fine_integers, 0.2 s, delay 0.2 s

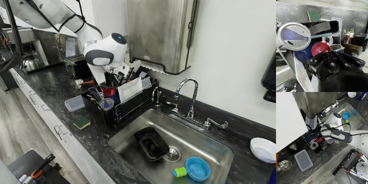R 574 95 355, 14 50 -85, 34 79 52, 5. Camera 67 -451 742, 72 46 -51, 52 -85 -3
57366,9538,35518,5785,29312,8357,494

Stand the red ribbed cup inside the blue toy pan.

53936,5756,46401,5966,29708,7256,0
